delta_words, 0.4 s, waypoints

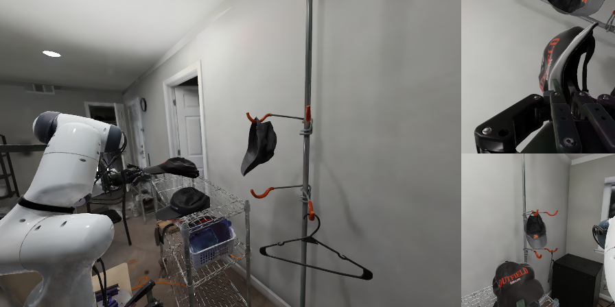R -477 210 875, 94 -27 19, 32 88 -34, 9. Camera 444, -1 15 99, 100 4 0

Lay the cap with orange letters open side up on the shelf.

R down 1 tipnear 42 cw 12 tipright 8 close 9
